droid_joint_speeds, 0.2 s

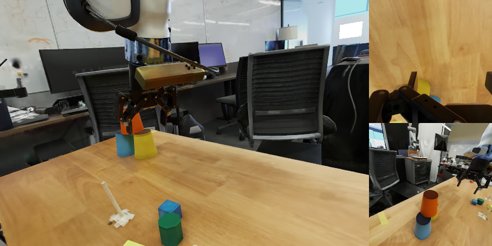R joints -28 14 25 -126 18 137 -103, 550 18 143, 1 30 -95, -100 8 2, 88. Camera 299 -441 291, 60 75 -27, 75 -65 -12

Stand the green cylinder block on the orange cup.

[0.13, -0.15, -0.38, -0.26, -1.01, 0.15, 1.16, 0.28]
